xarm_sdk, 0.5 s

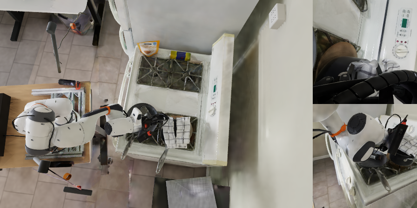R 650 -87 165, 88 19 -44, 43 9 90, 38. Camera 587 -358 1457, 1 27 -96, 100 -6 0
arm.set_servo_cartesian([650.3, -86.9, 165.2, 116.3, -0.4, 102.0])
arm.set_gripper_position(366)

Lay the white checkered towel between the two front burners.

arm.set_servo_cartesian([638.1, -91.5, 267.6, 119.3, -0.1, 101.4])
arm.set_gripper_position(0)
